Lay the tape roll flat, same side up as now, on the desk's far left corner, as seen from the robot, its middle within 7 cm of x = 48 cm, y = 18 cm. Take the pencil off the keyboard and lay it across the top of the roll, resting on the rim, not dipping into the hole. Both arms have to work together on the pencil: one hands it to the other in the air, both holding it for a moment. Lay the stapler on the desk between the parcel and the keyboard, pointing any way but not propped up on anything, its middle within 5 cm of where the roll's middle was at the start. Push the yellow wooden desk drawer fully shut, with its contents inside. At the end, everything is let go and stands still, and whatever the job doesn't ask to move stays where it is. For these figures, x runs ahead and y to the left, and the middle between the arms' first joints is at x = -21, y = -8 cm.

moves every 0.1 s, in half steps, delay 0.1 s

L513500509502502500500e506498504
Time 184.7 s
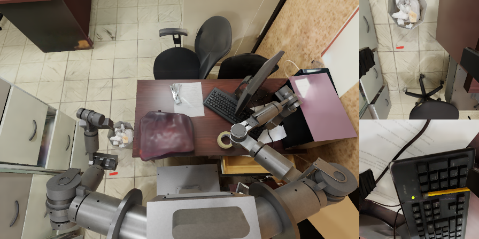C572 R645793341501600501430501429096e574727308 L377790327499600500600501504096e377775276

L548500533506508498500e519496513
L594498560510516499500e536490526
L640494577514522497500e552484537
L677488581518526495500e564478542
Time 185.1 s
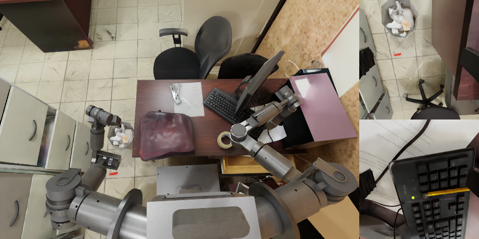C572 R645793341501600501430501429096e574727308 L393790337500600506600500495096e382773280

L704482577520530495500e571472544
L718476564520532495500e577466547
L724472544522530495500e579462543
L715470525522528495500e576460537
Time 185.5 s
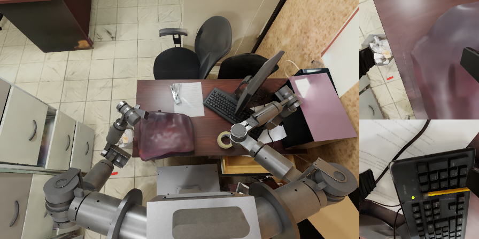C572 R645793341501600501430501429096e574727308 L438786353508597521596498473096e398767289

L692472508518526495500e570460530
L660476498514522495500e559464524
L617482493510516497500e545472517
L564490494508510498500e525484510
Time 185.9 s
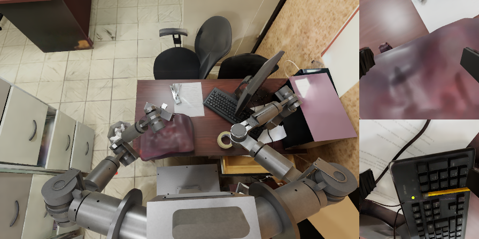C572 R645793341501600501430501429096e574727308 L478781354516594531590499456096e411759295

L522496497e508494502
hold
hold
hold
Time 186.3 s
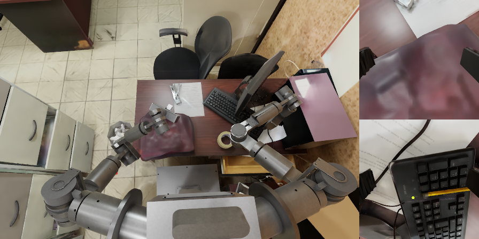C572 R645793341501600501430501429096e574727308 L483780354518593533588500453096e414758296

hold
L516502499e508496500
L554512495502506498500e524494497
L601526486504514494500e539492492
L640538475506518492500e553490487
L665544464508522493500e567486482
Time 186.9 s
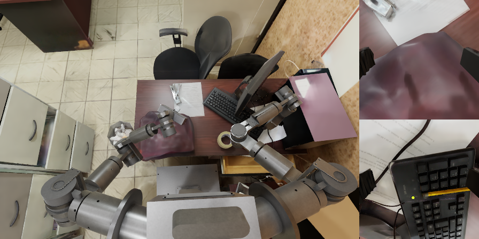C572 R645793341501600501430501429096e574727308 L500784352523591534585498447096e421756295

L677544451513526491500e573482478
L680542441515526489500e576480473
L672540435515526489500e578476469
L658532434515526489500e572476468
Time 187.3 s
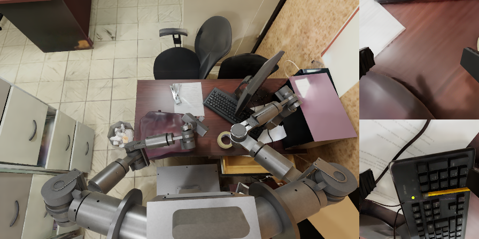C572 R645793341501600501430501429096e574727308 L540793341538585537573498431096e436752290

L636522438513524489500e564476468
L610512447513520491500e552480471
L579506461510514493500e539484478
L544504477504508494500e521490487
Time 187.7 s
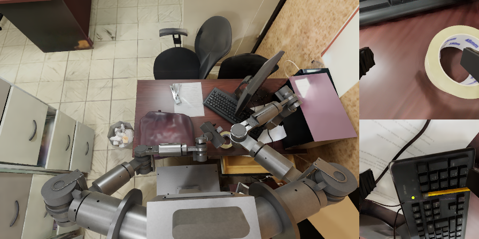C572 R645793341501600501430501429096e574727308 L568798329551577538560499420096e449748284

L515502491e508496495
hold
hold
hold
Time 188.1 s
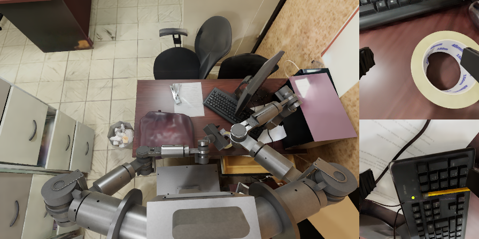C572 R645793341501600501430501429096e574727308 L571798327554576538558499419096e451747282

hold
L506528502e509500491
L514580505e520502471
L510584505e522504469
L502538502e511500485
L500506500
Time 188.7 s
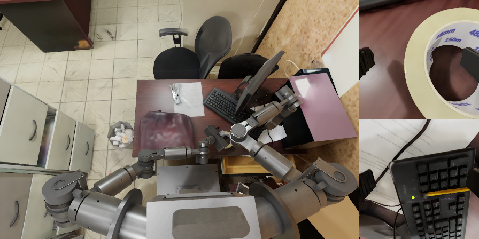C572 R645793341501600501430501429096e574727308 L573811328554575538558499419096e454748278

hold
hold
hold
L500500500502500502460
L500500500502500502460
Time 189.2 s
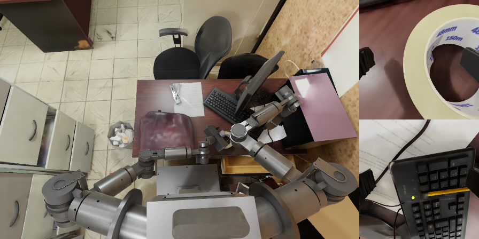C572 R645793341501600501430501429096e574727308 L573811328553576538558500419083e454748278

L500500500500500500460
L500500500500500500460
L500500500500500500460
L498500500500500500474
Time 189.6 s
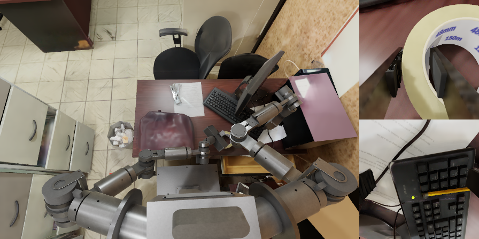C572 R645793341501600501430501429096e574727308 L573811328553576538558500419024e455747278

L498500500500500500478
L500500500500500500478
L500500500500500500478
L500488500
L500476500
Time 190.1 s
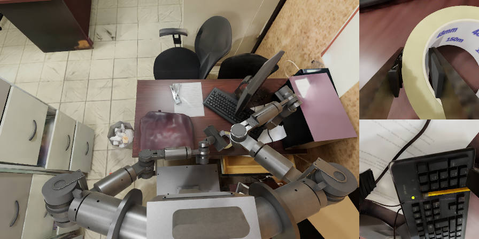C572 R645793341501600501430501429096e574727308 L573810328553576538558500419023e454747278

L500472500
L500474500
L500484502e495484524
L500484502e494480528
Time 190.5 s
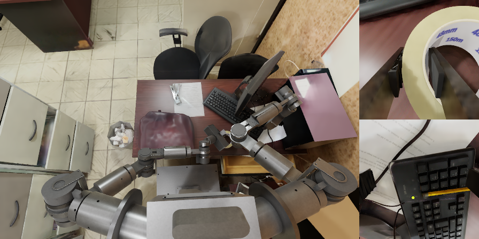C572 R645793341501600501430501429096e574727308 L573805327553576538558500419023e454746280

L500478504
L500486500
hold
hold
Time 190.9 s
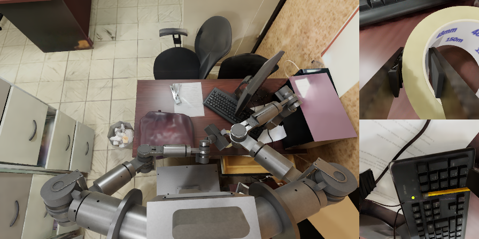C572 R645793341501600501430501429096e574727308 L573802327553576538558500418023e453744284

hold
L489496517498496500490e494500506
L460488560498488500490e479504519
L423476609496482500490e458508535
L389466645494474500490e441510546
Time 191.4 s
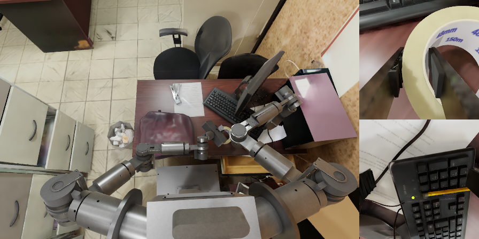C572 R645793341501600501430501429096e574727308 L567800337551576540563499422023e449745287

L362458664494470500490e431508550
L350452661494470498490e427508548
L355452643496472496490e431506542
L379460609496478496490e444504531
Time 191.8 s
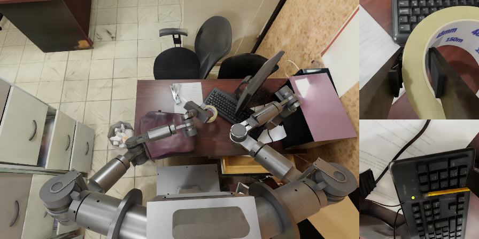C572 R645793341501600501430501429096e574727308 L537791371542578547578495438023e436746296

L422476563498486498490e467502518
L471490522e488500505
L496498504
hold
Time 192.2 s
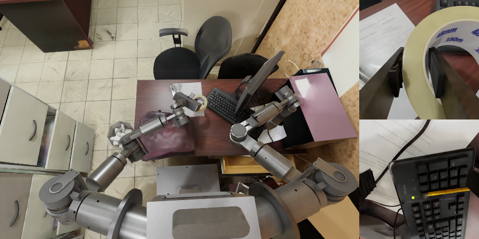C572 R645793341501600501430501429096e574727308 L523787383539578549583493445023e428747300

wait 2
L488504507e492502503
L448514529500494500490e463508510
L397528552502486500490e427518518
L354538567504482500490e393522517
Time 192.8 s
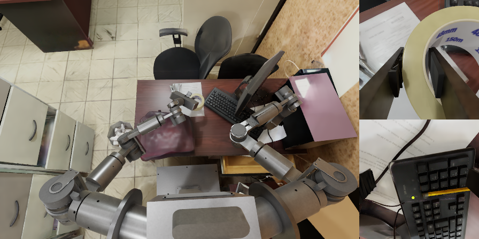C572 R645793341501600501430501429096e574727308 L515788387537577551585493448023e422748301

L317546571504480502490e369522516
L294544565504480504490e353518507
L284540553504480504490e348510497
L283534541502480504490e348502489
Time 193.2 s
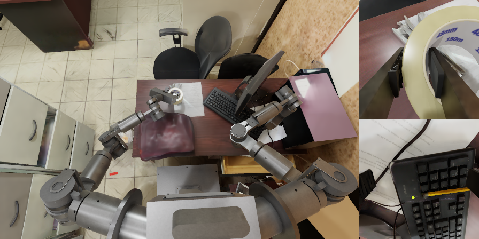C572 R645793341501600501430501429096e574727308 L475797401529576558592496461023e394752304

L300526526502482506490e361494481
L329518511504484506490e381490477
L370512504502488504490e409490476
L426506499500494502490e449494485
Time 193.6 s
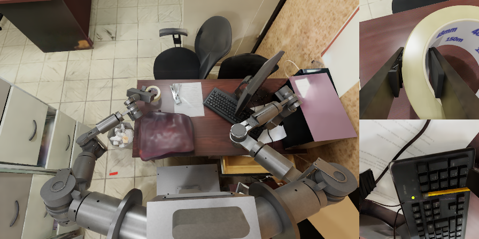C572 R645793341501600501430501429096e574727308 L437802406519576563596499472022e367752300

L472502500e480498495
L494500500
hold
hold
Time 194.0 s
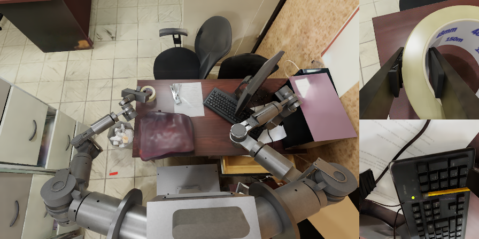C572 R645793341501600501430501429096e574727308 L430802405517576563596500473023e361751298

hold
L500512500
L500524500
L500522500
L500522500
L500526500
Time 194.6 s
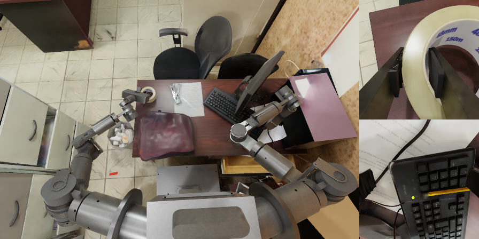C572 R645793341501600501430501429096e574727308 L430806406517576563596500474023e362752298

L500518498
L502510498
L502510500
L500506500500500500533
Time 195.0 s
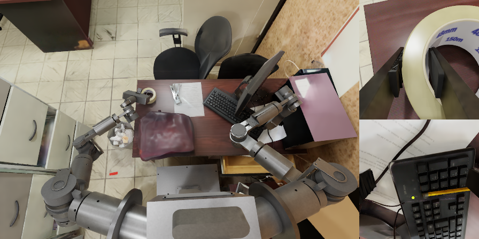C572 R645793341501600501430501429096e574727308 L430810406517576563596500474023e363753297

L500502500500500500533
L500502500500500500518
hold
hold
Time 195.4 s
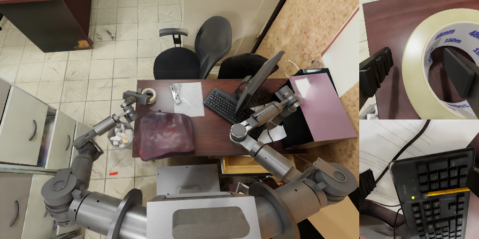C572 R645793341501600501430501429096e574727308 L430810406517576563596500474054e363753297

hold
L500488498500500500510
L500476496500500500510
L500480498
L498480500500500500511
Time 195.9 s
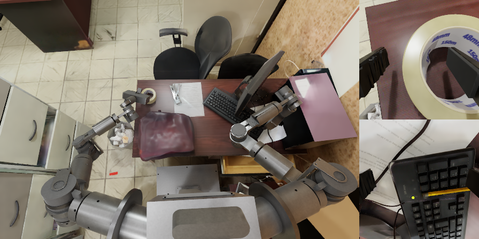C572 R645793341501600501430501429096e574727308 L430808405517576563596500474064e362753297

L498474498500500500511
L498478498
L498478500500500500511
L498474498500500500511
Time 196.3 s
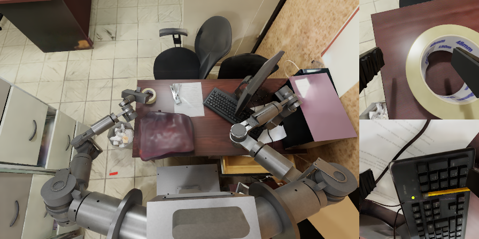C572 R645793341501600501430501429096e574727308 L430803404517576563596500474079e361751298

L500478498
L500480498500500500510
L498474498500500500510
L498480500
